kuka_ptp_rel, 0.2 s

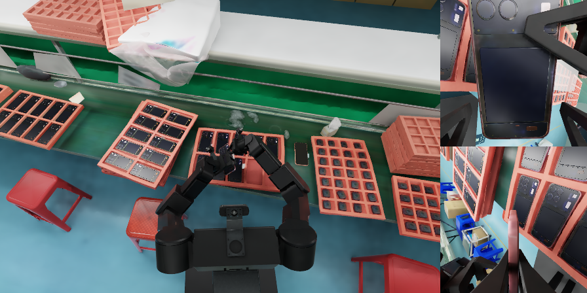R joints -52 16 44 -78 -88 -33 71, 532 -5 205, 7 73 -68, 12 -69 -72, 8. L joints 37 -13 -39 108 72 67 -65, 449 4 200, 30 -64 -71, 12 -71 70, 98. Camera -149 40 1312, 54 0 -84, -3 -100 -2

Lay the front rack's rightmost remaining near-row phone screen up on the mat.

R: GRIP(0.0)
L: PTP_REL {A1 -0.03, A2 0.15, A3 -0.59, A4 -0.57, A5 -0.19, A6 -0.63, A7 0.16}
L: GRIP(98.7)
